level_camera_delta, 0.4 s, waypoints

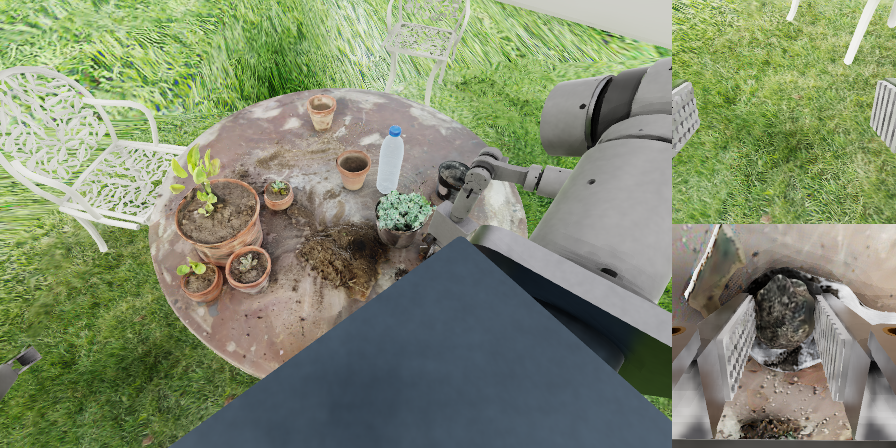R 292 795 441, 0 100 0, 62 0 -79, 31. L -723 775 159, -45 68 58, 80 1 61, 81. Base. Head -36 54. Camera 817, 1 82 57, 100 -1 0

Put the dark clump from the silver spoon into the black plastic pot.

R500494500500500500499 B500500500 E500499
